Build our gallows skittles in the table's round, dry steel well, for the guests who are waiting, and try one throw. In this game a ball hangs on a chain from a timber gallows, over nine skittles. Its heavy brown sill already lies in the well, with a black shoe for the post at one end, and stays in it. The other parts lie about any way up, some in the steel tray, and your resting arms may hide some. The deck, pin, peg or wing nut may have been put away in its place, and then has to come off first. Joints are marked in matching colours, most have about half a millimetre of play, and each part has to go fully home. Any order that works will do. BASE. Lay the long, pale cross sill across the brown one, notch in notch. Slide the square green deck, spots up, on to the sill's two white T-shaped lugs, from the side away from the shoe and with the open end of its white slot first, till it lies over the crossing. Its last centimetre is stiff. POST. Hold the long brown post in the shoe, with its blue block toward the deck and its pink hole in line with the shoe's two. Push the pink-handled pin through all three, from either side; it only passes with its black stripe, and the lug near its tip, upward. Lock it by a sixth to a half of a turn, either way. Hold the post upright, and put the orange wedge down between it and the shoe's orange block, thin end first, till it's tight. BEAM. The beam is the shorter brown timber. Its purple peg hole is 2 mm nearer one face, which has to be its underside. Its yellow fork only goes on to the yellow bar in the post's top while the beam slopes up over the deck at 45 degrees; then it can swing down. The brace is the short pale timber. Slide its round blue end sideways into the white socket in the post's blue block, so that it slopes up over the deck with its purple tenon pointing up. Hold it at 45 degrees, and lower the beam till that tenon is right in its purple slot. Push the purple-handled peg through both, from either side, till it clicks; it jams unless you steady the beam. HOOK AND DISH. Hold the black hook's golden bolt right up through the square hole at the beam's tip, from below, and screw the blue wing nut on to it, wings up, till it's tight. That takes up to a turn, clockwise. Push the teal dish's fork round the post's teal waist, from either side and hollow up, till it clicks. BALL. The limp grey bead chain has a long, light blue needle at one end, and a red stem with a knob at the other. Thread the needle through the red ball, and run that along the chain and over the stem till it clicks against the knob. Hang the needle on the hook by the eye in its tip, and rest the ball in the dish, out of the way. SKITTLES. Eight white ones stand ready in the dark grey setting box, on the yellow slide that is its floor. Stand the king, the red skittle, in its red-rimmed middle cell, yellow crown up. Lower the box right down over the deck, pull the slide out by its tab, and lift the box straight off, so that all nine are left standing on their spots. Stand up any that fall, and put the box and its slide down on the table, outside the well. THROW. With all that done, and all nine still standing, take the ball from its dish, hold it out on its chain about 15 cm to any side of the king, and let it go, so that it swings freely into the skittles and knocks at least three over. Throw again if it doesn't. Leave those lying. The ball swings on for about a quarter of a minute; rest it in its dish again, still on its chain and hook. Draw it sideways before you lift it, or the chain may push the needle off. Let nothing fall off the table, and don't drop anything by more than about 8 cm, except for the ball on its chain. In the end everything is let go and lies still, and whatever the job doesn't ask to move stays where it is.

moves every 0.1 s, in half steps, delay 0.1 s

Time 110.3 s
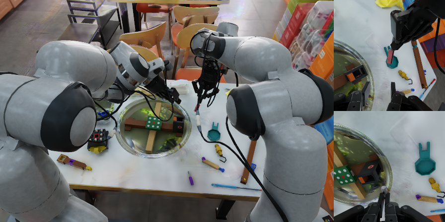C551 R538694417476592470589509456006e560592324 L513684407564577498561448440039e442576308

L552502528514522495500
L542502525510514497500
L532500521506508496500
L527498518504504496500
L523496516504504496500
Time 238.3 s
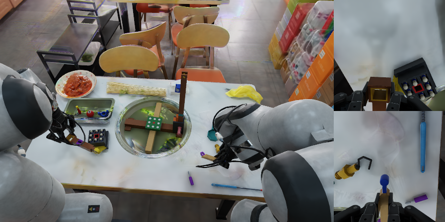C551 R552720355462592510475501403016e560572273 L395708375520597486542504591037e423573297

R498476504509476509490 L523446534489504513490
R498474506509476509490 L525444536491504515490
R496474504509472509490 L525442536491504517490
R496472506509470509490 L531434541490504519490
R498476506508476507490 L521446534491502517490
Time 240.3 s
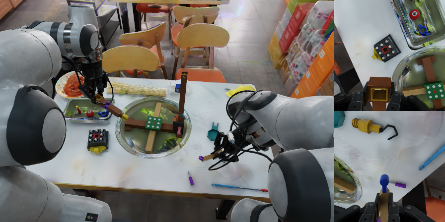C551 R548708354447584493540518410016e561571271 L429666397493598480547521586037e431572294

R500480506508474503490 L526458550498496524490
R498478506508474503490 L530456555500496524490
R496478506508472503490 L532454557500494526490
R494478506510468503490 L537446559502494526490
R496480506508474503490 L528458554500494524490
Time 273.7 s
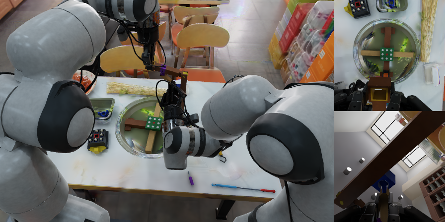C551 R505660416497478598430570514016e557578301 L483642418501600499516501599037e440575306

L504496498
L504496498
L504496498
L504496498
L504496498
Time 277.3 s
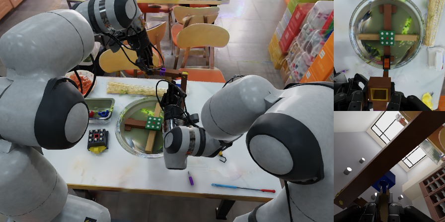C551 R505660416497478598430570514016e557578301 L483648418526596494518501598037e437575305

L491544491496498506490
L491550489496498506490
L491550489496498506490
L491548491496498506490
L491548491496498506490
L491548491496498506490
L491548491496498506490
L491548491496498506490
L491546491496498506490
L491546491496498506490
L491546491496498506490
L493540491
L494534494498498502490
L494528494
L496520496498500498490
L498514496500500496490
L498508496
L496518496
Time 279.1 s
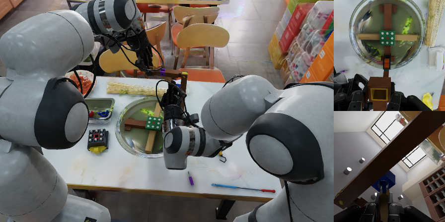C551 R505660416497478598430570514016e557578301 L483649418528596494518501598037e437575305

L492528493498500502490
L491538493
L489548491496500506490
L489548491496500506490
L489546491496500506490
L489544491496500504490
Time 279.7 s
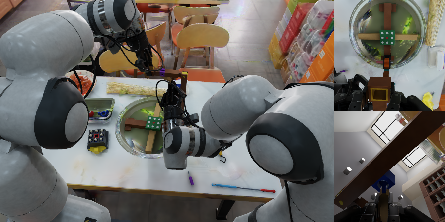C551 R505661416497478598430570514016e557578301 L483650418528596494518501598037e437575305

L489544491496500504490
L489542491496500504490
L494522494498498502490
L500502498500498498490
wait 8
R500498500
R500494498
R500496498500500500514
R500496498500500500512
R500496496500500500512
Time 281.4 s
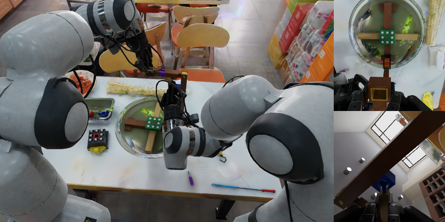C551 R505660416497478598430570514023e557578301 L483650418529596493519501598037e437575305

R500496496
R499498492 L498504502
R499500492 L498504502
R499500492 L498504502
R499498492 L498504502
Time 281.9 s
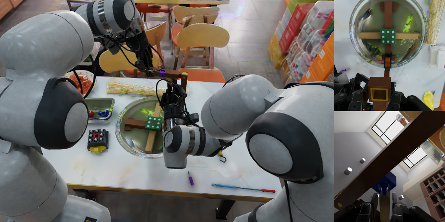C551 R505660417498478598430570514028e557578301 L483650417529596493519501598037e437575305

R499498492 L498504502
R501498492 L498504504
R503496492 L498502504
R504500476 L498502504
R505504460 L498502504
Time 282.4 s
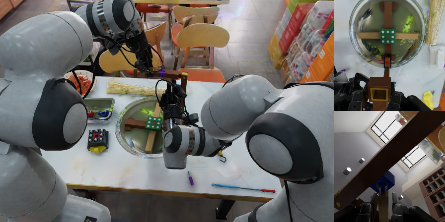C551 R505661416497479598430570513028e557578301 L483650417529596494519501598037e437574305

R504504446 L498502504
R507500438 L500502504
R507498432 L500502504
R507498430 L500500504
R535506441499508512500
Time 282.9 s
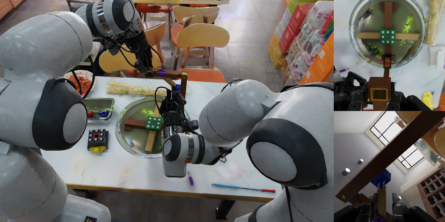C551 R504664408497481598432572512028e556577298 L483650417529596494518501598037e437574305

R562514451492516519500
R569512463492518523500
R575514466490520525500
R581518464488522529500
R569514467490520527500
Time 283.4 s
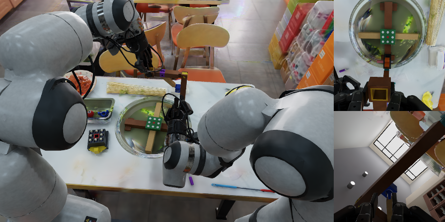C551 R516670401512489599426566516028e556575293 L483650417529596494518501598037e437574305

R569514463492520529500
R573516460492524531500
R561512465494520528500
R563514461496522530500
R568516455495526534500
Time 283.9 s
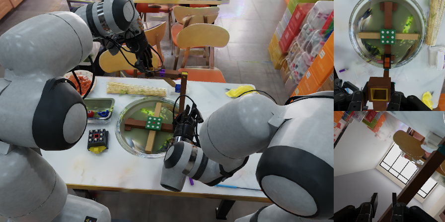C551 R528676396529501596420555523028e556574287 L483650417529596494518501598037e437574305

R553512464498520526500
R553512460498522528500
R558514454497526532500
R564520447497530538500
R565520443499532540500
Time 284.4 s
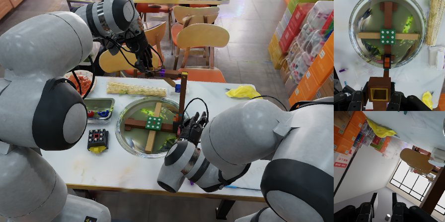C551 R539683388545514588417542535028e556573282 L483650417529596494518501598037e437574305

R561518441501534540500
R559518440503536540500
R553518440505536541500
R549520442505536541500
R545520441505538541500
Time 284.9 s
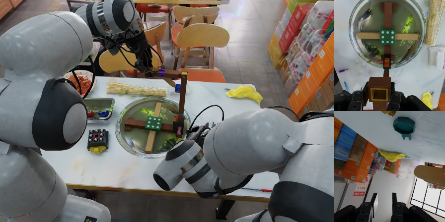C551 R548689377559529575419523554028e557572275 L483650417529596494518501598037e437574305

R542518445507538539500
R531508462508526529500
R527506466508524525511
R527508466508524525511
R525510466506524523510
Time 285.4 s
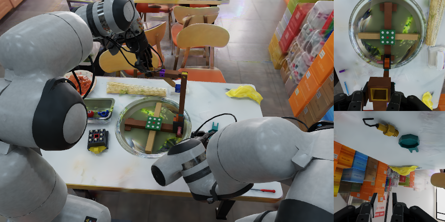C551 R552694369565541563428508569038e557572271 L483650417529596494518501598037e437574305

R520504473507518519500
R518502477507516515500
R518500479507516515500e512498481
R518500479507516515500
R516502479507516515500
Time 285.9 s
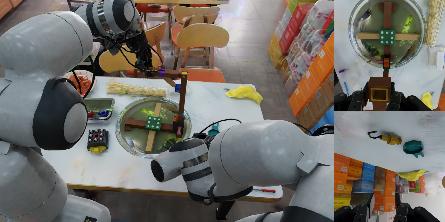C551 R553696365567547557435501576038e558572269 L483650418529596494518500598037e437574305

R516502477507516515500
R516502479507516513500
R515498485505512508500
R515496489506508504500
R515494493506504502500
